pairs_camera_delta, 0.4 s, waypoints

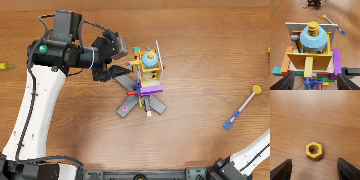R 616 -152 983, -24 -62 75, 96 -25 11, 59. L -29 -78 649, 82 4 57, 18 93 -33, 54. Camera 913, 0 -34 -94

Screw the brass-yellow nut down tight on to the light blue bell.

R: position x=-3 y=-9 z=+11 rotation rx=+0.0 ry=+0.3 rz=-0.6 grip=-1 | L: position x=+0 y=+0 z=+0 grip=-1
